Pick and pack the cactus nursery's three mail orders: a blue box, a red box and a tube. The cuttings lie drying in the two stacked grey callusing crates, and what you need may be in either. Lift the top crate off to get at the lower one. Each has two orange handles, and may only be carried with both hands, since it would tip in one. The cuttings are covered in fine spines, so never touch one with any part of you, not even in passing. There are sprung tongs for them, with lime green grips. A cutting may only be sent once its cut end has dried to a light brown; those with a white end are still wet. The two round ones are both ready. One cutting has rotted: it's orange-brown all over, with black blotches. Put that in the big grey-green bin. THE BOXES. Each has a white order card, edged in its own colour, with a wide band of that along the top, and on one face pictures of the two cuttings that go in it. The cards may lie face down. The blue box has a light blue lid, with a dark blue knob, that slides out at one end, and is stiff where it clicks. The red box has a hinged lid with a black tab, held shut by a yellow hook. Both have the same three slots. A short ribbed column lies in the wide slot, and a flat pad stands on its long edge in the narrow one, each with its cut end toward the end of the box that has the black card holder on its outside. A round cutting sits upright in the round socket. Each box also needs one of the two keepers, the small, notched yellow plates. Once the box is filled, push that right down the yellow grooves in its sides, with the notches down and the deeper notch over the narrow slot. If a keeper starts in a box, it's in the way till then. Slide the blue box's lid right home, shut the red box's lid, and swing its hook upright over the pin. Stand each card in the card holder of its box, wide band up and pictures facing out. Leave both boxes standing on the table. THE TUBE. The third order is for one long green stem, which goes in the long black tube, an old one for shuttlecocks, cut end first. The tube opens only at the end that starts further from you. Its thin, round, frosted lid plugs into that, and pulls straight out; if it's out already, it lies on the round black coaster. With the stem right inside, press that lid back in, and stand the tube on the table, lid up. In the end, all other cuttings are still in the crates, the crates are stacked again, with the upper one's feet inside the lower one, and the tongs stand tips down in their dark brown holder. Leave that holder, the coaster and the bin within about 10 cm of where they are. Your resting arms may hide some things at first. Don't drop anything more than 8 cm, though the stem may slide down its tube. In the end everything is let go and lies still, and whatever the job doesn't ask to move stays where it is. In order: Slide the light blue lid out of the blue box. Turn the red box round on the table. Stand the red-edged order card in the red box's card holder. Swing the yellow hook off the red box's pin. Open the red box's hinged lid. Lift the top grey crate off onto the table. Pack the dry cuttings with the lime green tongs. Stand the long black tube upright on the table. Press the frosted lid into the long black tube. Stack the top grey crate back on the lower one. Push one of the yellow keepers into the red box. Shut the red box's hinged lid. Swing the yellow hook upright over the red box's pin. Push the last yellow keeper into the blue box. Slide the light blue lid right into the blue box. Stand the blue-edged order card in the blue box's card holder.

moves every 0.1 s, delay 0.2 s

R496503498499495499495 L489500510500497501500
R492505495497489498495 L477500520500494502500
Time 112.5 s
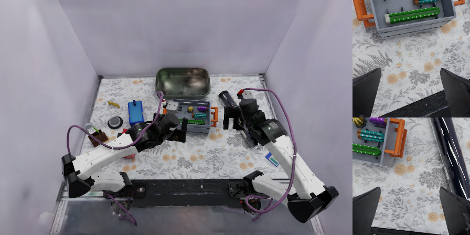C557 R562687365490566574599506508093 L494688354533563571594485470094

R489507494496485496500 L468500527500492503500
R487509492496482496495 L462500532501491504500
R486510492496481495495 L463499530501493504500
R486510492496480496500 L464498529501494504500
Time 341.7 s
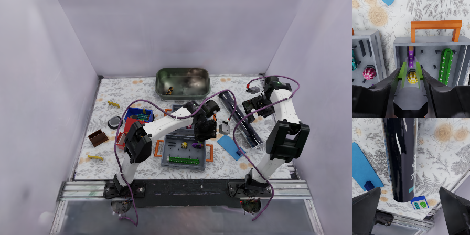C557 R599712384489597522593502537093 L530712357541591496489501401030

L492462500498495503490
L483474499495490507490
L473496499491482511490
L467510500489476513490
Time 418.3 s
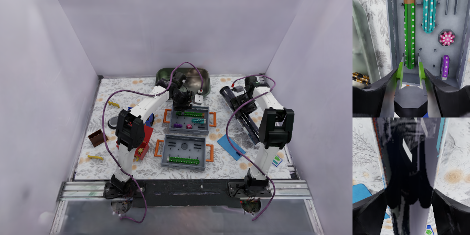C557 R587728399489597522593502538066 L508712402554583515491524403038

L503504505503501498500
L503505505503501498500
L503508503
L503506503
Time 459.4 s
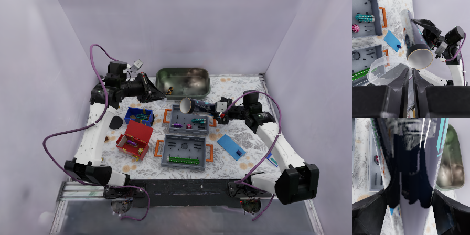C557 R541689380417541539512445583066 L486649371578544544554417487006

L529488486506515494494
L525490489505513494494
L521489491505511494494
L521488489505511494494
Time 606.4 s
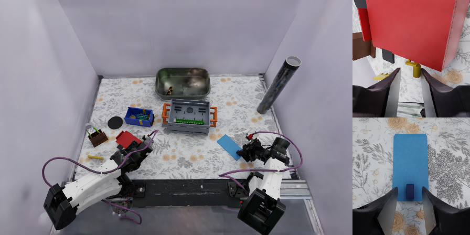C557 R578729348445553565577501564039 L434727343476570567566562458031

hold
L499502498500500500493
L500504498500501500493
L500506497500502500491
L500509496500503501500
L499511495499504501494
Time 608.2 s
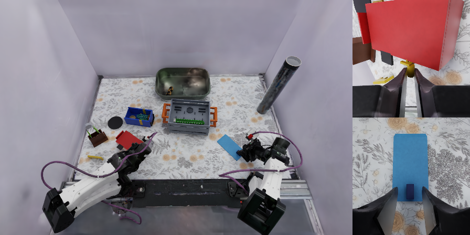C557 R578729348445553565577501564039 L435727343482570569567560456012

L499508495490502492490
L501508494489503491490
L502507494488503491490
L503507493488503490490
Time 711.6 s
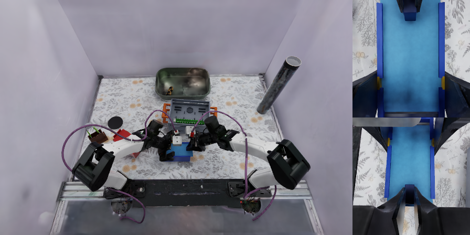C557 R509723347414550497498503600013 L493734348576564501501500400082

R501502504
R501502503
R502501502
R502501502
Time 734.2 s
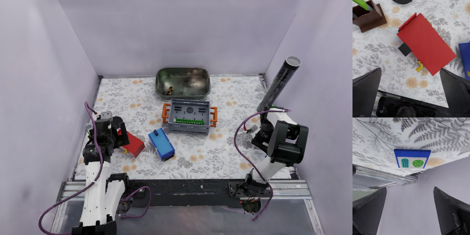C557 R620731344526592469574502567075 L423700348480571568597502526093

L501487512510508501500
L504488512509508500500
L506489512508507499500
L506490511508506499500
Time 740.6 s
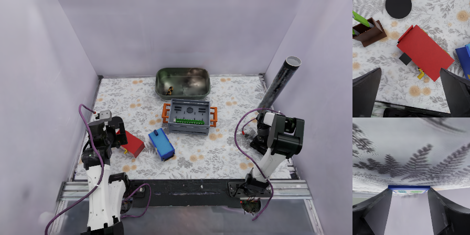C557 R622745345527591468576501565055 L422697351485564576598501518093

R497501500500500502494
R497501500500500502494
R496488500501500502494
R495475500501500501504
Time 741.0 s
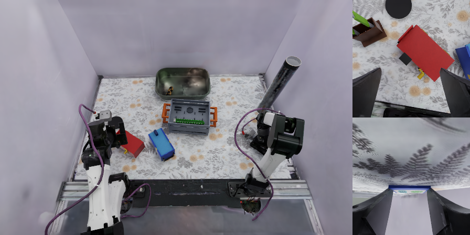C557 R622745345527591468576501565055 L422697351485564576598501518093

R479463500505498496500
R465452500510496490500
R459450501515495485500
R460455495515496484500
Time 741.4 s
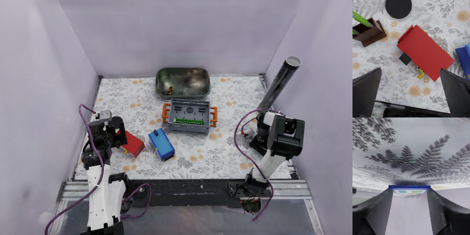C557 R616740345526592472574500567055 L422697351485564576598501518093

R468462489513500485500
R472465490513502485500
R473465491516502486500
R475465493517501487500
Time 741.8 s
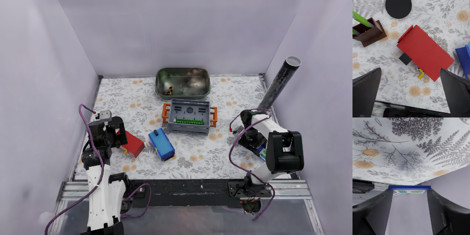C557 R601731346534593488568484571055 L422697351485564576598501518093

R474465493520501489500
R474466495521502491500
R476468497521502492500
R474469500523502495500
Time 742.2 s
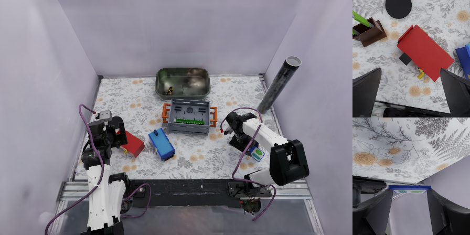C557 R588725343538592503564471571055 L422697351485564576598501518093

R470469504525502497500
R473471507525502498500
R470473508527502501500
R468475508528502503500
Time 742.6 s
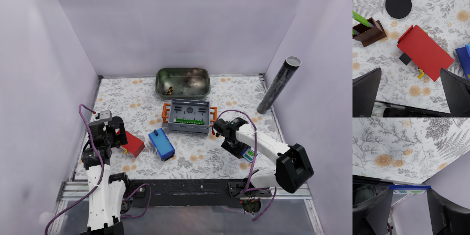C557 R577721341538591517561462569055 L422697351485564576598501518093

R472477509526501503500
R467478511527501506500
R464479513528502509500
R466480514527502509500
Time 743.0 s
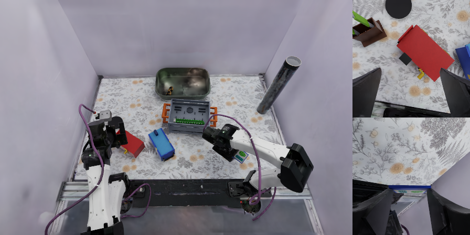C557 R566720339534589531560454566055 L422697351485564576598501518093

R460481515527500512500
R457482517528501514500
R460482517526501513500
R454481517526500516500
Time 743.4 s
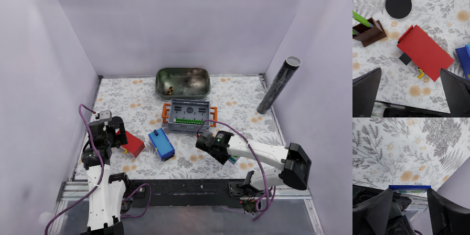C557 R557719338526586544562450560055 L422697351485564576598501518093

R451480517526501518500
R455480517525501517500
R451479517525501519500
R449479517525501521500
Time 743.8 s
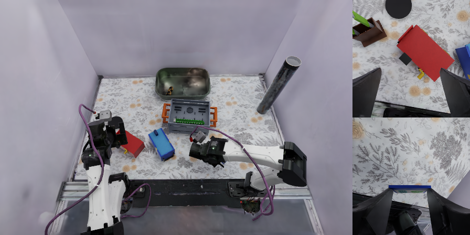C557 R545720337515582556565449556055 L422697351485564576598501518093

R453477517523500520500
R449476516523500523500
R446475516522500525500
R451475515521501523500
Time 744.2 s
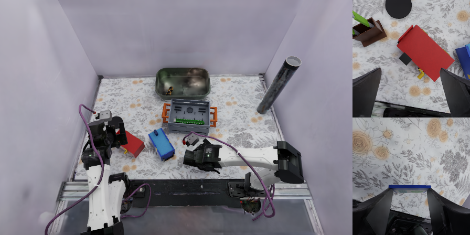C557 R534721338504576565570452553055 L422697351485564576598501518093

R448476514520501525500
R446475514520501526500
R451475513519501524500
R450476512518501525500
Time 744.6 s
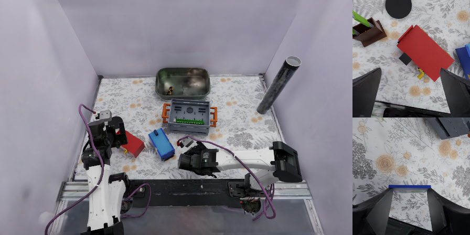C557 R522721338489570571576460551055 L422697351485564576598501518093

R450477511517501526500
R456477511515502524500
R454476510514502525500
R456475510513502525500
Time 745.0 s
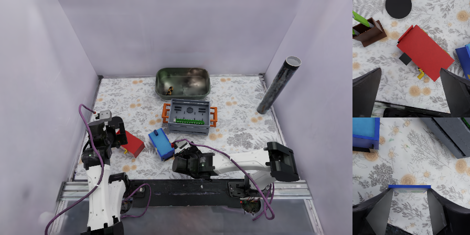C557 R509721337475561575581471552055 L422697351485564576598501518093

R458475510513502524500
R468475510512502519500
R472474510511503518500
R475473509510503517500
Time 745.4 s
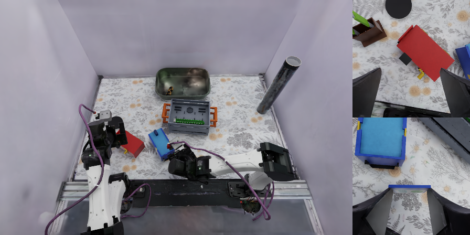C557 R498721337463554576583482553055 L422697351485564576598501518093

R478475508510504516500
R480476508509504514500
R483477508509504513500
R485476509508504512500
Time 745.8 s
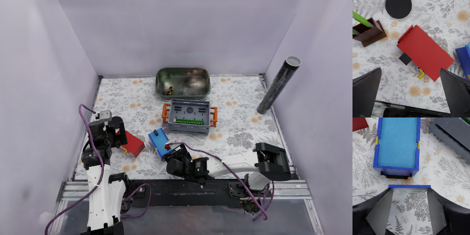C557 R492720337457549576583489554055 L422697351485564576598501518093

R486476508508504512500
R487477508507505511500
R488478507507505511500
R491479507507505509500
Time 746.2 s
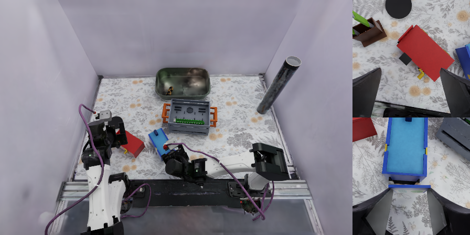C557 R489720338454546576583493555055 L422697351485564576598501518093

R493477507507505509500
R495477507507505508500
R497478507507505507500
R498479507506505506500
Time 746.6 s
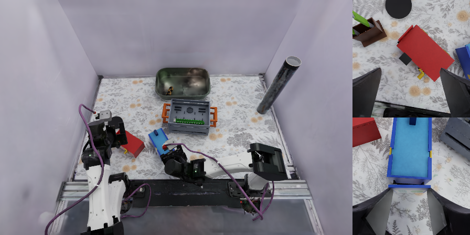C557 R487720338452544576583496555055 L422697351485564576598501518093

R499479507506505506500
R499481507506505505500
R500482506505505505500
R500485505504504504500
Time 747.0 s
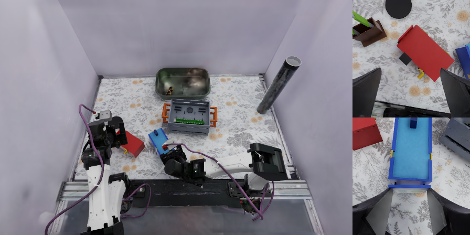C557 R486718338452542577584496554055 L422697351485564576598501518093

R500488504502503503500
R499490502501501502500
R499492501
R498493500
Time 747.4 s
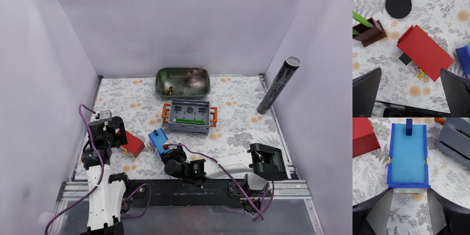C557 R487716339454538581586495551055 L422697351485564576598501518093

R498496500
R498499500
hold
R500503500
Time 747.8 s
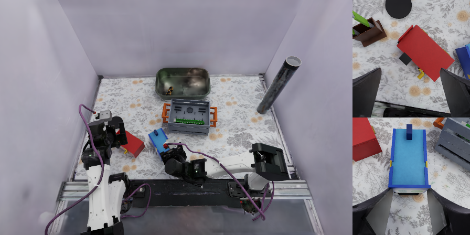C557 R486714339454537581586497551055 L422697351485564576598501518093

R500503500
R500503499
R500503499
R500503499
R501503499
R500503499
R500503499
R500502499
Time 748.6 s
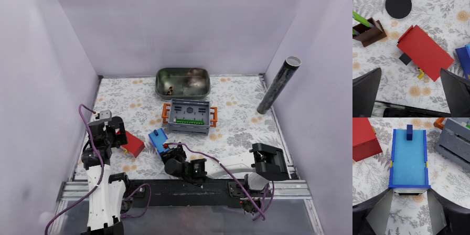C557 R486714339454537580586497551055 L422697351485564576598501518093

hold
hold
R498504500504500496490
R496505501507501492490
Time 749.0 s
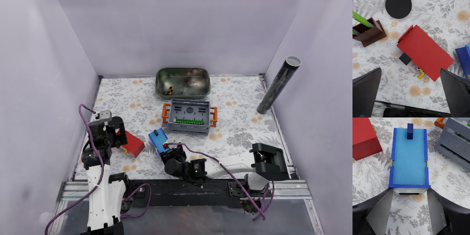C557 R486714339453537580586497551055 L422697351485564576598501518093

R495505501507501492490
R495506501509502491490
R497505502511502490490
R498504504511503491490
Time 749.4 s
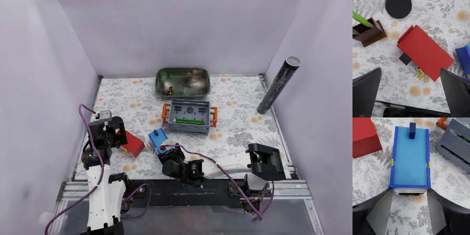C557 R484716339454537581584489553055 L422697351485564576598501518093

R498503505509503494490
R498501507506503498490
R498497507504503501490
R498497506503503502490
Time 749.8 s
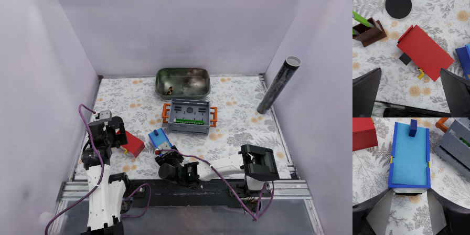C557 R484719339457536583583478552055 L422697351485564576598501518093

R498497504503503502490
R499498503503502502490
R499498503503503502490
R500498504503503502490
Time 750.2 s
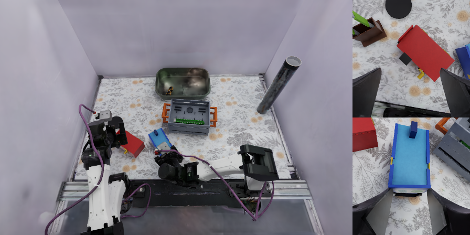C557 R483718339457536583582478552055 L422697351485564576598501518093

R500500504502503501490
R500500503
hold
hold
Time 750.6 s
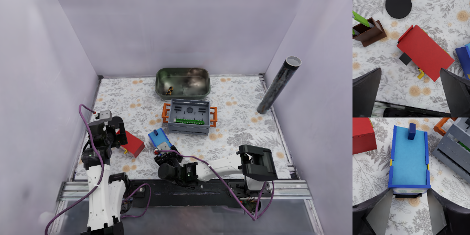C557 R483718340458534584583477550055 L422697351485564576598501518093

R500498500
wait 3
R499501501
R499505501
R499505500
R498508500
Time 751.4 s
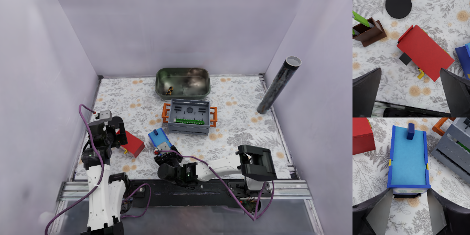C557 R483718340459533585584477549055 L422697351485564576598501518093

R499510500
R499510500
R498509499
R498508498
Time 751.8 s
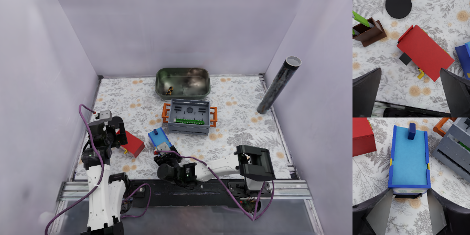C557 R482719340459532585584478549055 L422697351485564576598501518093

R496507498
R495505497
R495503498
R497503498
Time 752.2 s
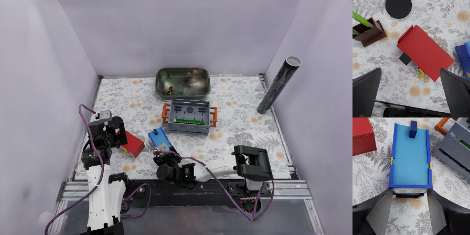C557 R482720341459532585584478549055 L422697351485564576598501518093

R499503499
R500504499
R500504499
R500504498
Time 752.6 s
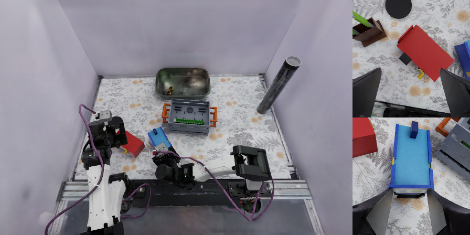C557 R481720341459532586585478549055 L422697351485564576598501518093

R500504498
R500503499
R500503499
R500502499
R500502498
R500502499
R500502499
R500502499
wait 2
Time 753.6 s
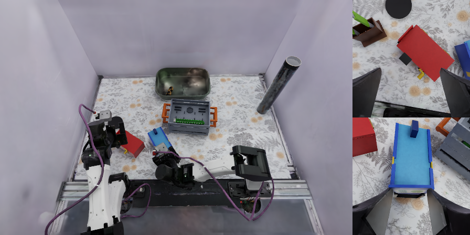C557 R481721341459532585584478549055 L422697351485564576598501518093

R501502501498499503490
R503503502496499505490
R504504503494499508490
R505504502493499510490
R506503502493499511490
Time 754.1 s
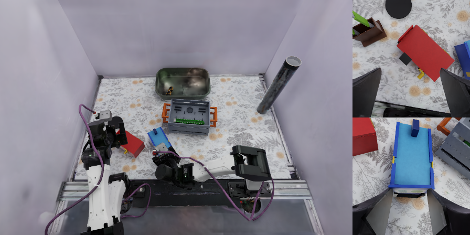C557 R481721341459533585584479549055 L422697351485564576598501518093

R507500502493499512490
R506499502493499510490
R505501503493499507490
R504503502494500504490
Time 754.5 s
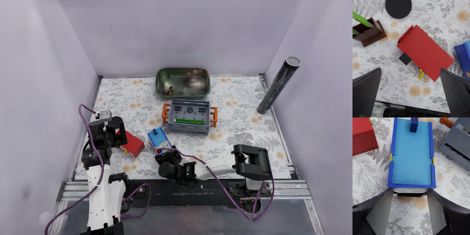C557 R482724342456536582586489550055 L422697351485564576598501518093

R505505502495500502490
R505504501496500502490
R505505501
R505507500
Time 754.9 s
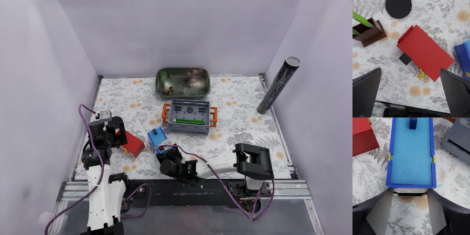C557 R482725342455539581586494551055 L422697351485564576598501518093

R505508500
R505507500
R505507500
R505506500
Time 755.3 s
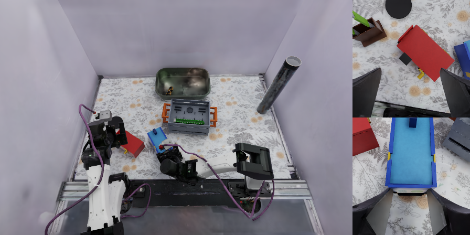C557 R482725342455539580586495551055 L422697351485564576598501518093

R505506500
R505506500
R505506500
R504505500
R503503500
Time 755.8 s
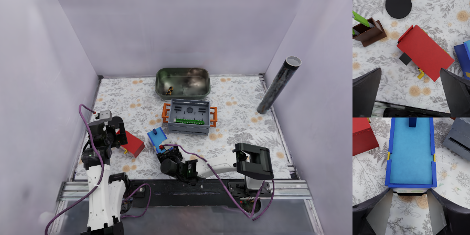C557 R483726342455539580586496551055 L422697351485564576598501518093

hold
hold
hold
hold
